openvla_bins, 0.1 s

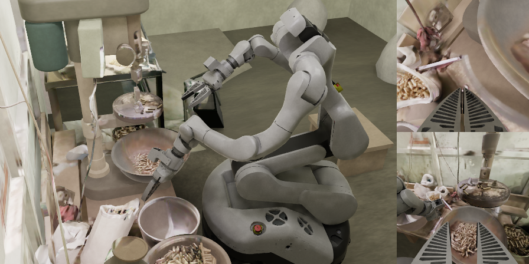R -43 -136 2062, -74 66 -9, -52 -49 70, 59. L -222 274 1970, -56 78 27, 38 -5 92, 3. Camera 1433, 0 -83 -56

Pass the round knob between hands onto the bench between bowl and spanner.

128 128 128 129 128 128 127 123 137 127 117 129 127 0
